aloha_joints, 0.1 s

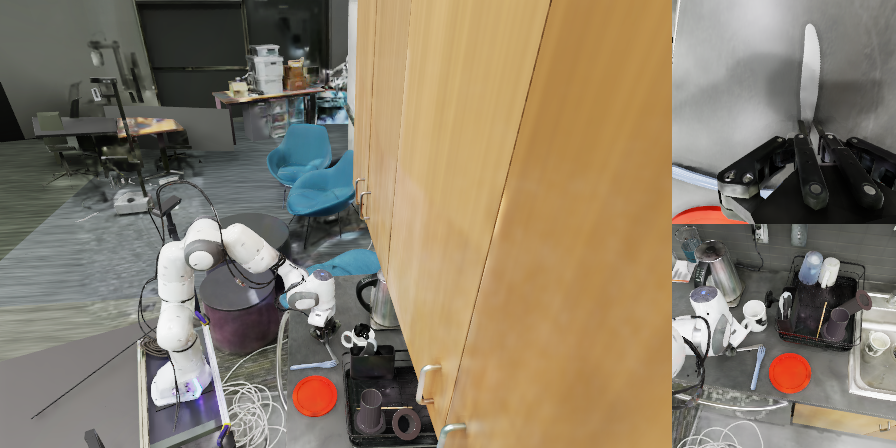R joints -13 11 -1 -134 -1 146 77, 509 -126 13, 1 0 -100, 100 -1 1, 12. Camera 81 -1112 1205, 37 77 -51, 90 -43 0
[-0.220, 0.187, -0.025, -2.332, -0.016, 2.546, 1.352, 0.14]

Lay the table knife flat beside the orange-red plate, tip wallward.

[-0.220, 0.187, -0.025, -2.332, -0.016, 2.547, 1.352, 0.23]
